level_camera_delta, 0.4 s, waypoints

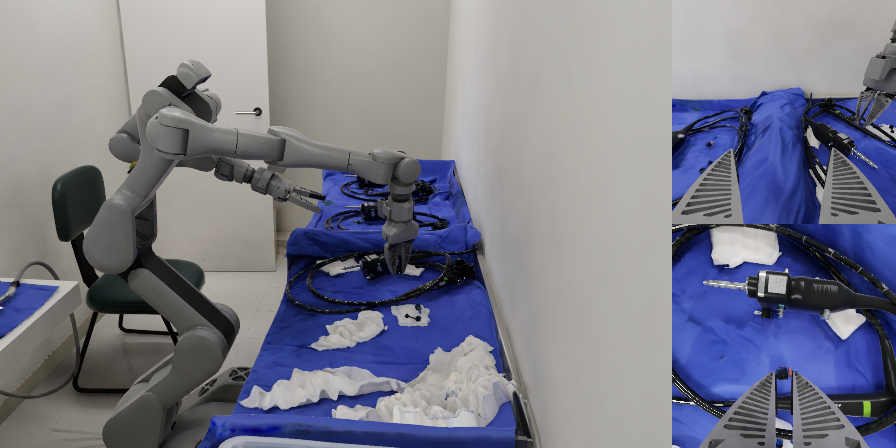R 181 757 1679, 1 99 16, 89 -9 45, 19. L -52 653 1984, 93 36 -10, -11 0 -99, 119. Camera 835, 0 34 94, 100 0 0

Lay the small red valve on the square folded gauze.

R507499391502546500497
